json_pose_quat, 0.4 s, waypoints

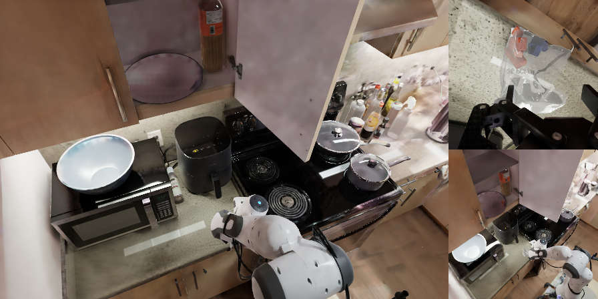R 484 -42 106, 25 16 -95, -48 88 2, 88. Camera -36 240 1279, 62 -29 -73, -42 -91 1
{"arm": {"position": [0.484, -0.042, 0.106], "rotation": [0.144, -0.245, 0.958, 0.045], "gripper": 0.088}}

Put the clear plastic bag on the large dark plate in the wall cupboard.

{"arm": {"position": [0.495, -0.039, 0.069], "rotation": [0.137, -0.250, 0.958, 0.040], "gripper": 0.084}}
